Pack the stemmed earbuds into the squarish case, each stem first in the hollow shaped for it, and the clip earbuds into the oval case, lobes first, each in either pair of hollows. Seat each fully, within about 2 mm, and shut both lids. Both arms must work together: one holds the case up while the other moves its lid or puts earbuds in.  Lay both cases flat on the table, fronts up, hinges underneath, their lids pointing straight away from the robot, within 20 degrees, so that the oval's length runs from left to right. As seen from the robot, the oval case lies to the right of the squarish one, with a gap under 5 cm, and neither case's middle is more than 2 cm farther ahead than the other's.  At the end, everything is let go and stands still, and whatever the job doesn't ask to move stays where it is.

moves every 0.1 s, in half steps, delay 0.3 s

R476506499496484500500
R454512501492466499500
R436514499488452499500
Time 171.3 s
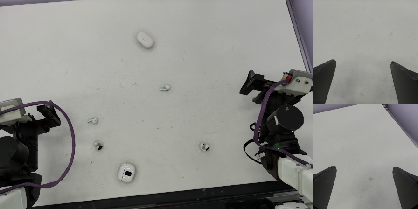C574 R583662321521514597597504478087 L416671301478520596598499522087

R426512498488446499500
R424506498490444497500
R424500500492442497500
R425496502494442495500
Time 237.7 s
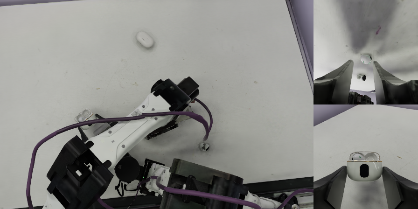C574 R454674289434493575574508567054 L493689286480598500540508409031

L498516496
L500510496
L500504498
hold
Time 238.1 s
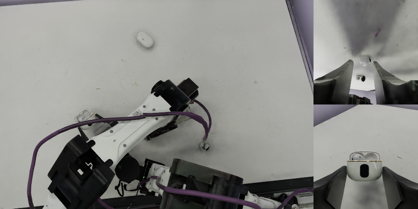C574 R454673289434493575574508567054 L493691285479598499541508409031

hold
hold
L498504500
L498506498
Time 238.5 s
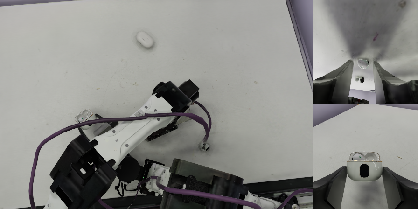C574 R454673289434493575574508567054 L493692285478598499541508409031

L498506498500500500495
L498504500500500500495
L498504500500500500492
L498504504500500500492
L498504504500500500492
L498502504500500500492
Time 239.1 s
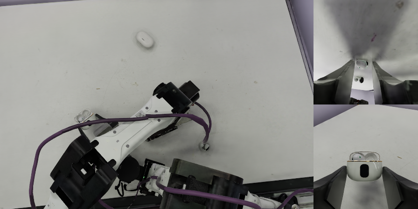C574 R454673289434493575574508567054 L493692284478598499541508409026

L500502504500500500492
L500502502500500500492
L500502502500500500495
L500502502500500500495
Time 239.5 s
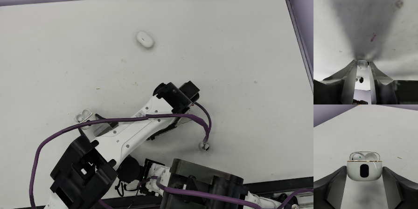C574 R454673289434493575574508567054 L493692284478597499541508409018

R496498498502502498490 L500484500500500500506
R494496497502506496490 L500464496
R487490491506508497490 L494448503503484494500
R479482488509510495490 L487430509505470487500
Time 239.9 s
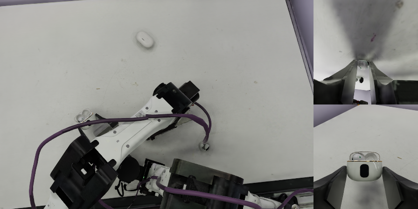C574 R454673290434493575574508567054 L493692284478597499541508409018

R472478483509508495490 L478420514510456481500
R469480485509508495490 L472408519512448477500
R477490490507508493490 L470402517517446476500
R482496496507508493490 L474406513517446474500
R484500496507508491490 L475416509517446476500
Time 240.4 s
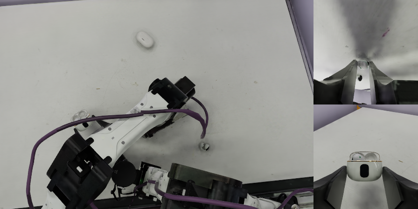C574 R452670287436490576576507565054 L490690286479598498551509414018

R483502494507508491490 L477424510519446476500
R483504492505508490490 L475426511521444476500
R481508492505506490490 L474426513523444476500
R483512494505506488490 L474424515525446476500
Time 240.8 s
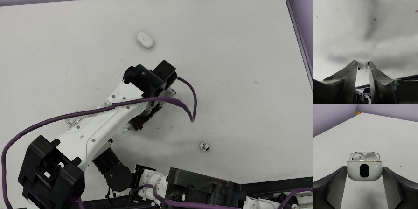C574 R449666286438487577577504563054 L483680289487599501574510433018

R483514494505506488490 L474424517527446477500
R485516494505506488490 L470426515526446481500
R483520494505506488490 L468428515528446483500
R483522494505506487490 L466430517528444485500
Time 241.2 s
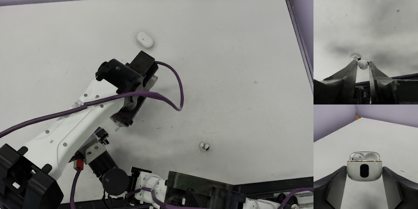C574 R448662285440484578579503562054 L476674290492599507589511455018

R483524494505506488490 L462430516530444487500
R485528494503506486490 L458430518531444489500
R485532494503506486490 L454432515531444491500
R485534494503504486490 L450432515533444493500
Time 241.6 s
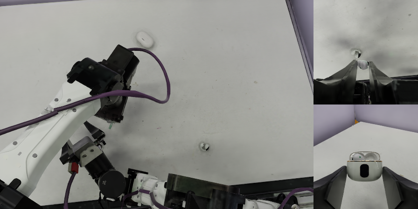C574 R447659285441481579580502560054 L471668291494599514597509479018

R484534496505504487490 L448432515533444495500
R485538494505504487490 L446434514532444497500
R484538496505504487490 L444434514532444499500
R485534494503504488490 L441436510532444501500
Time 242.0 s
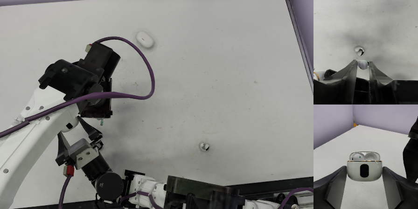C574 R446657284442480579581500559054 L463662292490597522599509505018

R485530494503504488490 L439438508532444503500
R485530494503504490490 L435438503532444505500
R485530494505504490490 L432438501529444507500
R485534494503502490490 L428440494527444511500
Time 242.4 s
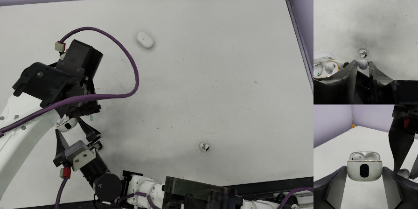C574 R445656284443479580582498558054 L457657294483594529596509528018

R486536497503502488490 L426444492525444511500
R486538497501502488490 L443452490521456510500
R486538497501502490490 L447452492521460508500
R486538497501502490490 L450454493521464508500
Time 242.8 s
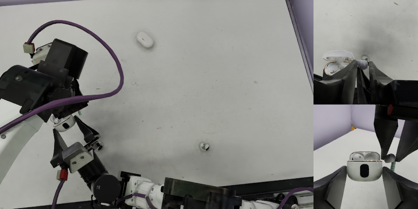C574 R445655284444477580582497557054 L448652295470590533584508554018

R487542495501500490490 L449454493521464508500
R487540495501500490490 L454456493517472508500
R490536495499500492490 L465468490513480507500
R494524497499500494490 L479476488512488505500
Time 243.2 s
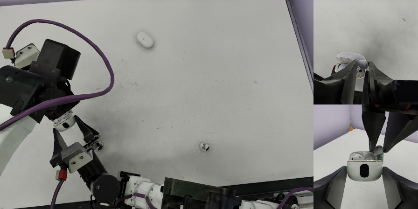C574 R445655284445477580583496556054 L444650295463587532575507566018

R496508500 L485484486510492503500
L488488485510492503500
L489486489510494501500
R500506500 L492486495512494501500
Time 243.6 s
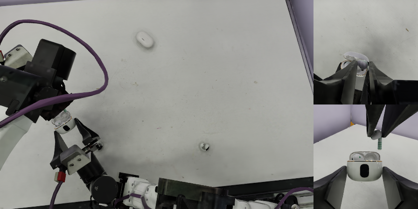C574 R443659284444479580583493556054 L440650294458585531569508572018

R502506500 L492480499514496499500
R502504500 L494476501514496499500
L494470501516496500500
L494468503514496499500
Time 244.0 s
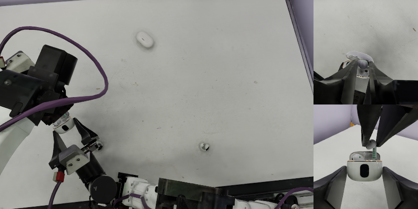C574 R443659284444479580583493556054 L439653292457585528568510573018

L494468501514496501500
L492470501514496501500
L494472501512498501500
L496480502508498501500
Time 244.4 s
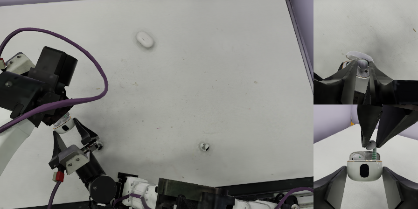C574 R443659284444479580582493556054 L439653292457585529567509574018

L498494502
hold
L502504502
L502504502
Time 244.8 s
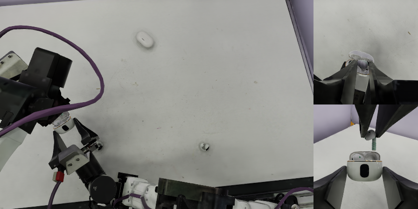C574 R443659284444479580582493556054 L438649292456583534566505575018

L502504502
L502504502
L502504502
L502504502
hold
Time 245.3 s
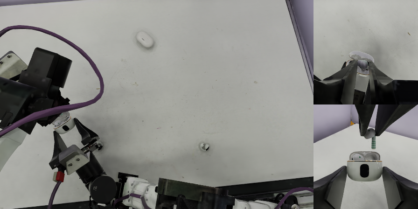C574 R443660284444480580582492556054 L438649292456583534566505575018

hold
hold
hold
hold
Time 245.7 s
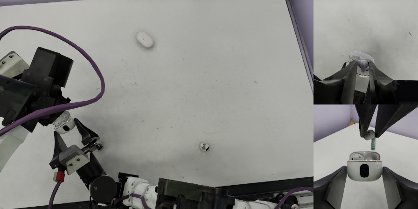C574 R443660284444480580582492556054 L438649292455583533566506575018

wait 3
L504506496502500498500
L506512497504500496500
L509518495505500494500
L511522493507500495500
L511514495507500495500
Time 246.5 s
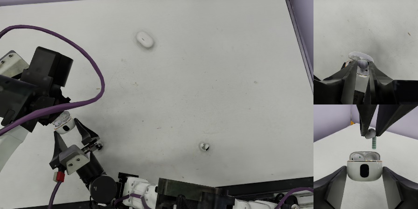C574 R443660284444480580582492556054 L438649293456583533566505575018

L511506495509500495500
L511504493509500495500
L511506489507500495500
L511508487507500495500
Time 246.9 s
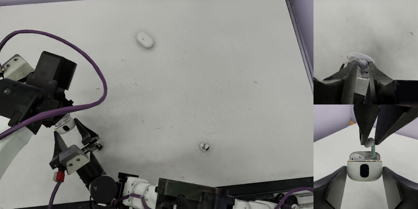C574 R443660284444480580582492556054 L439653292456583533566506575018

L509506491507500495500
L507502493506500497500
L505500492504500496500
L505500494
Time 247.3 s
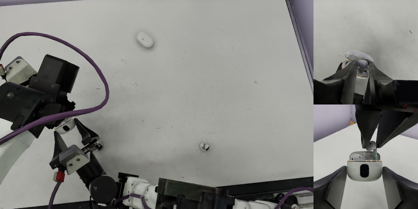C574 R443660284444480580582492556054 L440654291456583534566504575018

L503500492
L503500492
L503500494
L503500494
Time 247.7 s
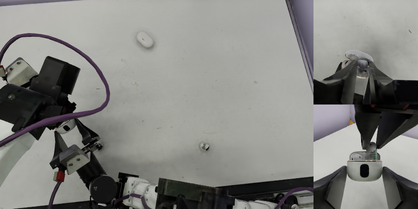C574 R443660284444480580583492556054 L440654291457583535566503575018

hold
hold
hold
hold
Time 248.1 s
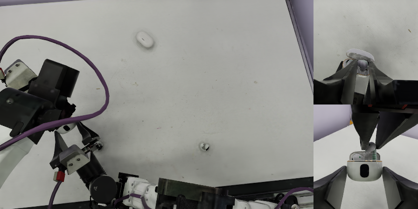C574 R443660284444480580583492556054 L440654290457583536566502575018

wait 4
L502498500
L504498500502498500500
L504498500
L506498501504498500500
L504502496
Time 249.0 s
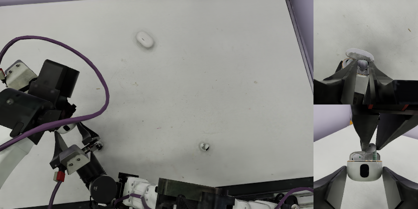C574 R443660284444480580583492556054 L441654290458583536566501575018

L505508494
L505512492
L505512494
L504508496
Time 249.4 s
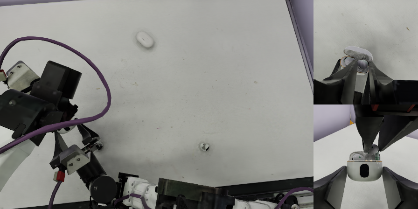C574 R443660284444480581583492556054 L442654290458583536566500575018

hold
hold
hold
hold
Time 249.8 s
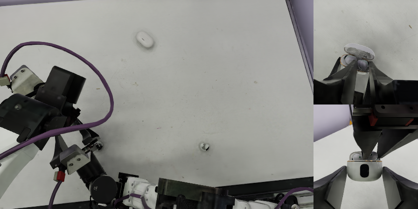C574 R443660284444480581583493555054 L443656289458583536566500575018

hold
hold
hold
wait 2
L498498502502500500514
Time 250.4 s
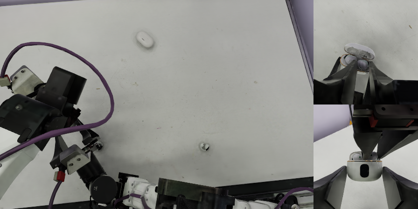C574 R443660284444480581583493555054 L443656289457583536566500575018

L498498502500500500507
hold
hold
hold
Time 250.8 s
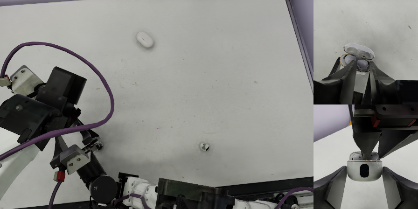C574 R443660284444480581583493555054 L443656289458583537566500576024

L496502498
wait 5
L494490503496502502500
L489478509496504502500
R498500500 L486468521492506497500
R500502500 L483466528489508491500
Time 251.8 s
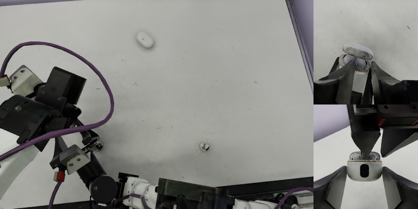C574 R443660284444480580583493556054 L443655289458583537566499576025

R498506500500500498490 L481488528478514480500
R498510498500500496490 L486510523469520469500
R498514498 L490532515464524460500
R498520498499500494490 L497542512462524456500
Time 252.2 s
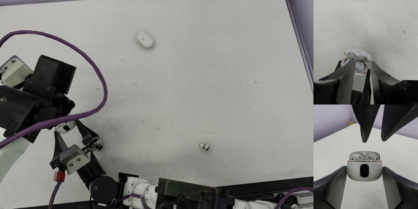C574 R443660284444480580583493556054 L440650293459583537566499575025

R498522496499498492490 L505544507463526454500
R498526496499498492490 L510542505465526454500
R499530494499498492490 L514542503465526452495
R501532494499498492490 L514542501467526452495
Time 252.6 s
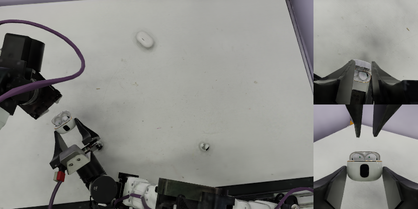C574 R443660284444480580583492556054 L434654296476594523570500571025

R501534494499498490490 L516546498467526450500
R501538492499498488490 L519546494467524450500
R501544492499498488490 L523550492469524450500
R501546492497498488490 L525552493471522451500
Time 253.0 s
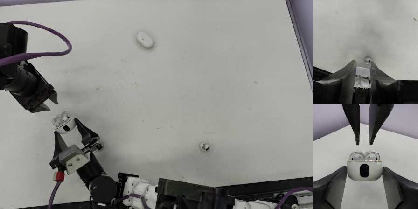C574 R443660284443481580582492556054 L432660298493599510575499566021

R501548492497498488490 L530558487476518457500
R501548492497498486490 L534558483482514464500
R503546492499498488490 L532540485489510473500
R503546490499498488490 L533520475492506479500
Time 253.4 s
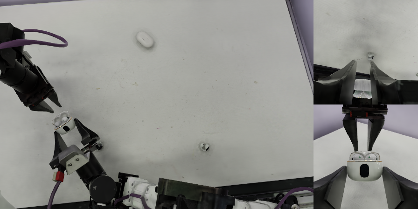C574 R443661283443481580582491556054 L432670298511599494580494560021

R503544492499500490490 L533508471494504483500
R503544492499500490490 L531502473494502485500
R503544492499500490490 L526486479497500488500
R503544492499500490490 L524472484501500488500
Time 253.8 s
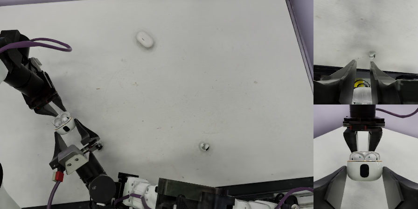C574 R443661283443482580582490557054 L434675296519597487582492557021

R503544492499500490490 L524468480501500488500
R505542494499500490490 L524464480501500488500
R506534499499500492490 L524462478501500490500
R506518503 L524464478499500490500
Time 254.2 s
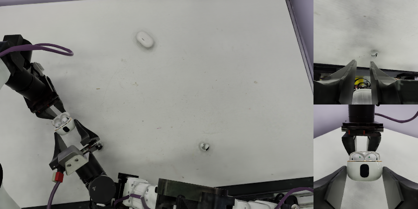C574 R443662283442482580582490557054 L435676294520597484582492557021

L524464478499500490500
R500492502 L524466480499500490500
R500492504 L524470482499500490500
R500494502 L522474484499500490500
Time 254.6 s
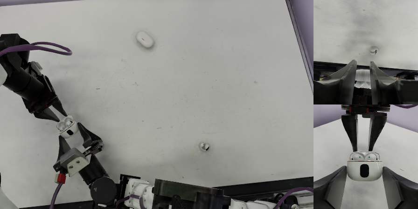C574 R443668282441486579581486557054 L435673293520597485582491557021

R500492502 L522476486499500490500
R500492502 L521478488499500490500
R500494502 L521478488501500490500
R500494502 L521478490501500490500
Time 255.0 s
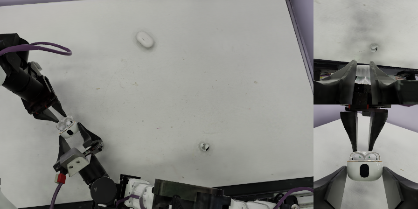C574 R443668282441486579581486557054 L435672292520597485582492557021

R500494502 L519480492501500490500
R500494502 L517488490499500492500
R500494502 L515494490497500492500
R500494502 L511500489494500495500
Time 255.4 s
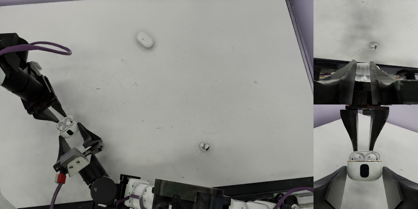C574 R443667282441485579581487557054 L436670292521597486582490556021

R498494500 L503504492
R498494500 L496504502
R498494500 L491506505
R500494500 L491506505
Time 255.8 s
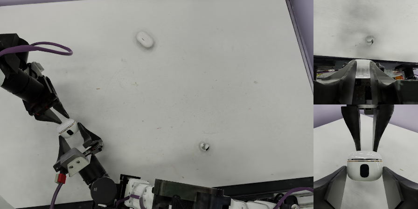C574 R443667282441485580581487557054 L439669290526595485582487556021

R498496500 L491506505
R498496500 L491506505
R500496500 L491506505
R500496500 L493506505
R498496500 L495506506
R498496500 L497504506
R500496500 L497504506
